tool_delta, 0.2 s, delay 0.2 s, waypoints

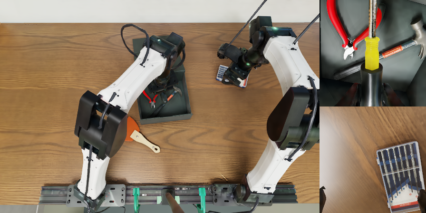R 274 682 376, -21 97 11, 54 2 84, 90. L 8 681 297, 3 100 -2, 94 -2 34, 19. Camera 789, 0 94 33, 100 0 0

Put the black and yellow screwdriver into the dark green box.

R480535495503506485501 L478533487495502513481
